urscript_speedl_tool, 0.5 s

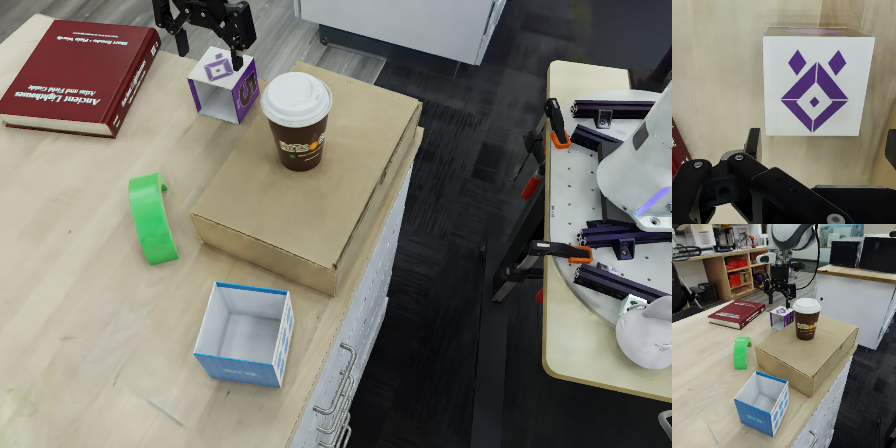R -192 535 639, -3 100 -9, 94 0 -35, 88. Camera 647, 0 84 54, 100 0 0

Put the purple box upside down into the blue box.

speedl(in_tool([-0.049, 0.000, 0.007, 0.00, 0.71, -0.01]), a=5)
rq_move(0)
